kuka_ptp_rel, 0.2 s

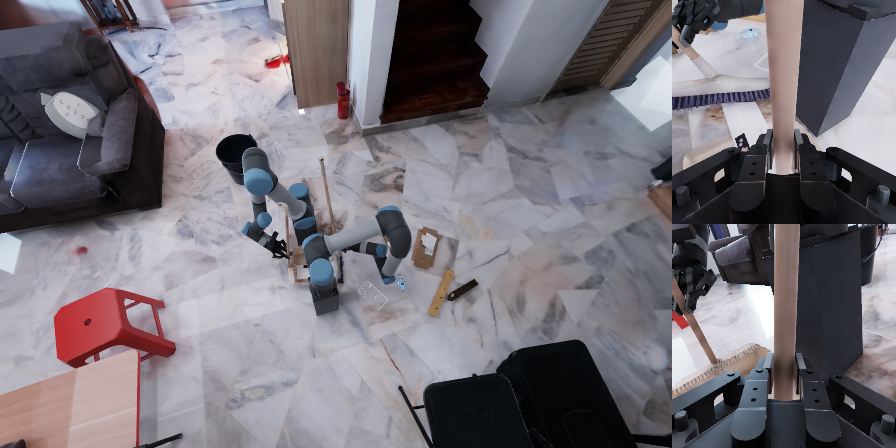R joints -181 -15 108 -291 56 26, 165 22 220, -78 57 -25, 62 74 -26, 18. L joints -3 -67 148 -122 -62 -163, -144 6 254, 64 -51 -58, -58 -81 7, 17. Camera -92 -812 1918, 14 49 -86, 96 -28 0

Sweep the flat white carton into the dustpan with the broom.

R: PTP_REL {A1 0.21, A2 0.02, A3 0.41, A4 -0.47, A5 -0.20, A6 0.08}
R: GRIP(0.0)
L: GRIP(0.0)
